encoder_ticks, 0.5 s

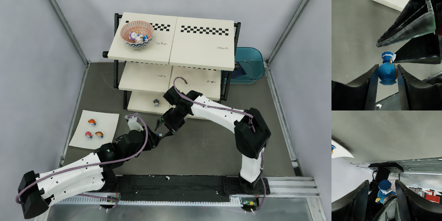R joints 48 108 86 -50 -22 91, 211 71 129, -11 46 -88, -66 -70 -28, 42. L joints -57 43 26 -15 -20 -57, 177 92 139, 71 -47 -51, -9 -79 61, 29. Camera -145 21 958, 49 3 -87, 2 -100 -3
2591,3279,3027,1477,1798,3083,42,1400,2537,2339,1879,1821,1403,29

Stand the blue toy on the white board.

2576,3285,3023,1481,1790,3070,42,1472,2538,2492,1587,1798,1715,0
